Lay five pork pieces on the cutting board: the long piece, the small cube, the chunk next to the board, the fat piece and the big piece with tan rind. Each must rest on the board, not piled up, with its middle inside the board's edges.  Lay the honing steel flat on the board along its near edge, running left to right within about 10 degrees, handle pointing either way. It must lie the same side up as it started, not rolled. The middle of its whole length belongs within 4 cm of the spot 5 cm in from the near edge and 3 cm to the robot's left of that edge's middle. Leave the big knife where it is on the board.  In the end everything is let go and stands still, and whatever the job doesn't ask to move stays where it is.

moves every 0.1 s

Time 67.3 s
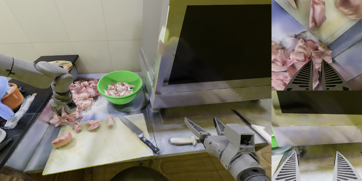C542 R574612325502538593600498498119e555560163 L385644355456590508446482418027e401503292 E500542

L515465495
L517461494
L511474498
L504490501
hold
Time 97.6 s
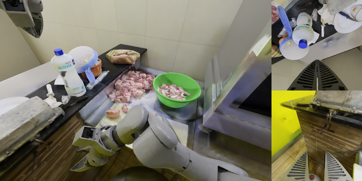C542 R440624285427568495493500600052e560605254 L406530365454574549418485445000e419451241 E500542

B500499520
B500499520
B500499520
B500499520
B500499520
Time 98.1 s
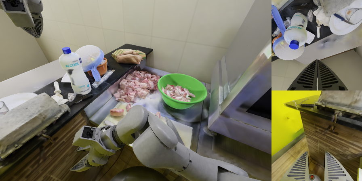C542 R440624285427568495493500600052e560605254 L406530365454574549418485445000e419451241 E500542

B500499520
B500499520
B500499520
B500499520
B500499520
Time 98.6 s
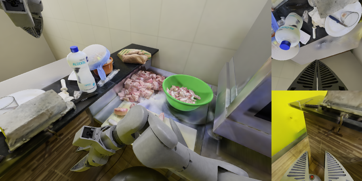C541 R441622287427568495493500600052e561603256 L407528367455574549417485446000e420449243 E500542

B500499520
B500499519
B500499519
B500499520
B500499520
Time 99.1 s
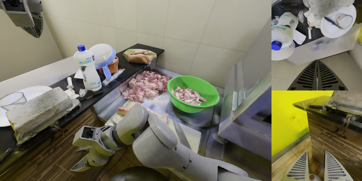C541 R439622286427568495493500600052e559603255 L405528366454574549417485446000e418449242 E500542

B500499520
B500499520
B500499520
B500499520
B500499520
